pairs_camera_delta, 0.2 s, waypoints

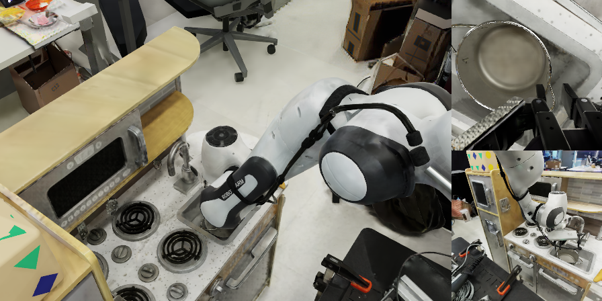R -17 185 1157, -2 63 78, -7 78 -63, 24. Camera 1045, 0 -72 -70

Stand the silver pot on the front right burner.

position x=+11 y=-2 z=-10 rotation rx=-0.7 ry=+0.4 rz=-1.7 grip=-1
